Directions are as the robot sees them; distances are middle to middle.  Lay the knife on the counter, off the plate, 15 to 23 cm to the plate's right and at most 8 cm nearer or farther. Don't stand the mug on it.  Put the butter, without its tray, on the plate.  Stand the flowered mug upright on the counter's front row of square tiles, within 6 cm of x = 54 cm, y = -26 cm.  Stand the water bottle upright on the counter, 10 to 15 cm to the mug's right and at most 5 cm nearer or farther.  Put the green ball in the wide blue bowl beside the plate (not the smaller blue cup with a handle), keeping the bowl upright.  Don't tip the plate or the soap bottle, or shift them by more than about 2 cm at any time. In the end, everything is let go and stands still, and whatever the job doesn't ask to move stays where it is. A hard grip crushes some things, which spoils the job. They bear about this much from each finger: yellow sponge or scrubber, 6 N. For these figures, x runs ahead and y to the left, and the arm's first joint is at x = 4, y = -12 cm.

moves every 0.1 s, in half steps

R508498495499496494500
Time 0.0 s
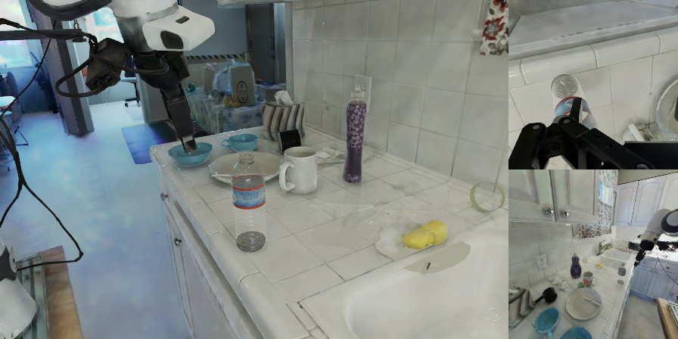C523 R466545397509595528468476592088e345461352

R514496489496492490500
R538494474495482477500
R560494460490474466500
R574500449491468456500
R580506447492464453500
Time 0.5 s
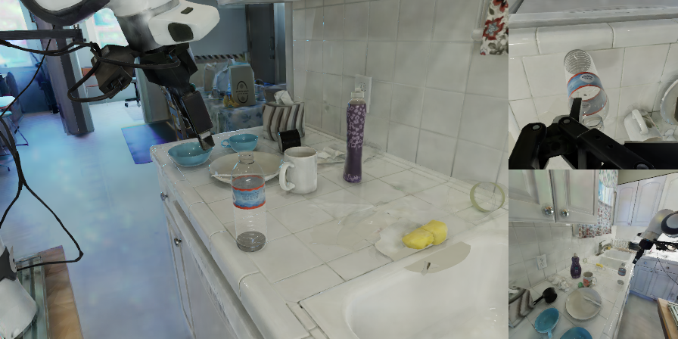C523 R475544392521594527455485588088e345461351

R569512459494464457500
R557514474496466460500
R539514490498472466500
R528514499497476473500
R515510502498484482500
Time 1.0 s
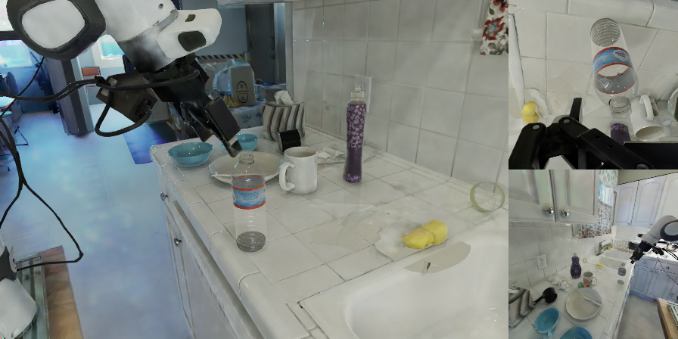C523 R483547387536588531439497579088e347461348

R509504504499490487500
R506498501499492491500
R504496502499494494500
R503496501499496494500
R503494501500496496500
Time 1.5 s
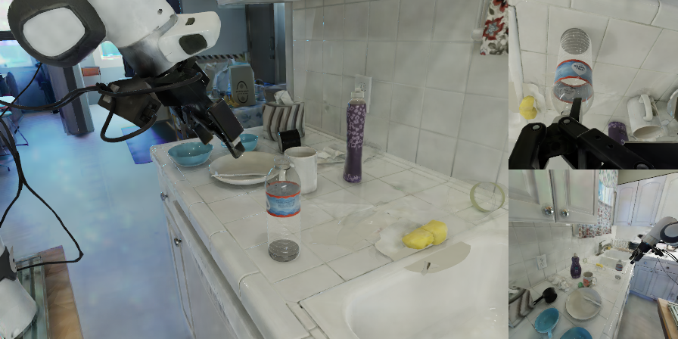C523 R484548388537587531437499578088e347462347

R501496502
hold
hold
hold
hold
